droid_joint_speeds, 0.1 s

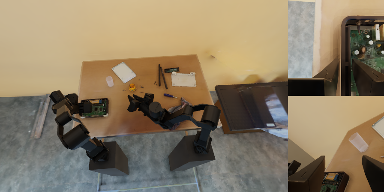R joints 59 102 32 67 18 45, 273 88 146, 75 66 -4, 46 -56 -69, 43. L joints 36 86 44 -26 16 33, 279 418 33, 46 0 -89, 1 -100 1, 17. Camera -156 46 886, 50 -3 -87, -8 -100 -1

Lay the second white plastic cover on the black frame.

[0.00, 0.00, 0.00, 0.00, 0.00, 0.00, 0.51, -0.20, -0.33, 0.29, -0.70, -0.13, -0.15, 0.74]
